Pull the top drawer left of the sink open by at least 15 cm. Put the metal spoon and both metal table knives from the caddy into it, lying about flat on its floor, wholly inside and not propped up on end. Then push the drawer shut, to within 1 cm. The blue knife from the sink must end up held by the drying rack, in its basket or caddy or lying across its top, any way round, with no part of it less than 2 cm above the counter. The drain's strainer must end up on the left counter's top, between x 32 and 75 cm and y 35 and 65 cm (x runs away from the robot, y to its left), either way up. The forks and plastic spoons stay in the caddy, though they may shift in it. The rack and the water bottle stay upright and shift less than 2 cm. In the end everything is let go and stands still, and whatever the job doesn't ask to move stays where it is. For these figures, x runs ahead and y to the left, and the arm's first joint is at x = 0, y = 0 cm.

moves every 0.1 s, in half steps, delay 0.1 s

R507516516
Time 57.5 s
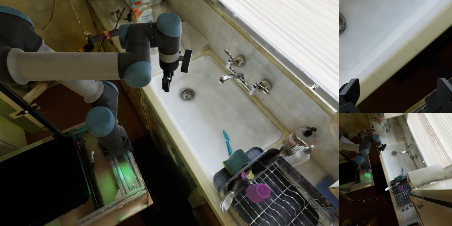C561 R502668379500600500477500403085

R515530529500496500500
R528562558500492500493
R535582576500490500493
R543604596500488502487
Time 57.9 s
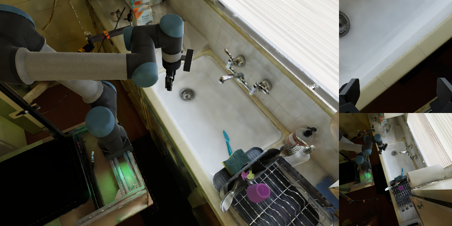C561 R506677388501600500481500402078

R544608600500488502494
R548612603500486502488
R550610603500488502494
R550612601500488502488
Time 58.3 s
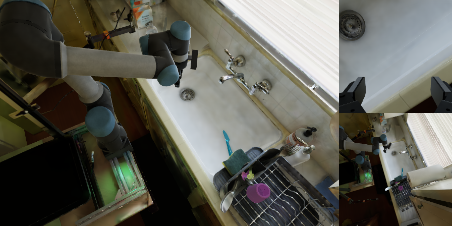C561 R515695406500600500489500401066

R549614599500490502494
R543622594500490500488
R540626589500490500494
R532632581500492500488
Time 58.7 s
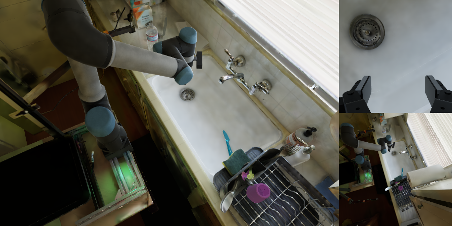C561 R524716423501600500495500400055

R529636575500494502494
R523644563500496502487
R520648555500498502493
R516642546500500502488
